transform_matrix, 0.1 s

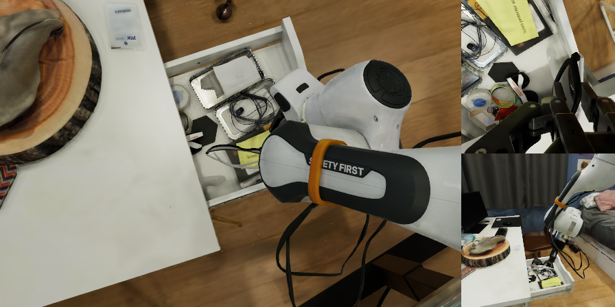R 472 190 69, 5 40 -92, -80 57 20, 22. Camera 426 294 1004, 9 -5 -99, -51 -86 0
matrix: -0.602 -0.797 0.048 0.472 -0.721 0.568 0.397 0.190 -0.343 0.204 -0.917 0.069; gripper: 0.022

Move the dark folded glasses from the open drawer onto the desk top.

matrix: -0.604 -0.795 0.049 0.478 -0.718 0.570 0.399 0.203 -0.345 0.206 -0.916 0.066; gripper: 0.000
